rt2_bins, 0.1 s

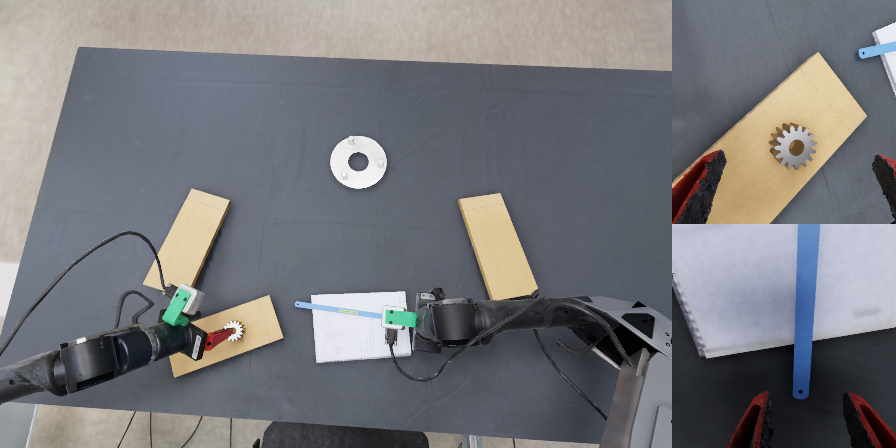R 297 -173 57, 1 5 -100, 99 -13 0, 39. L 295 247 115, 22 -43 -88, -39 -86 32, 80. Camera 310 -7 872, 24 1 -97, -1 -100 -1

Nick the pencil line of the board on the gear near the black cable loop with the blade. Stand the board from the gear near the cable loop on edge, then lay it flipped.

0 128 128 128 128 128 128 151 129 132 128 118 130 139 44
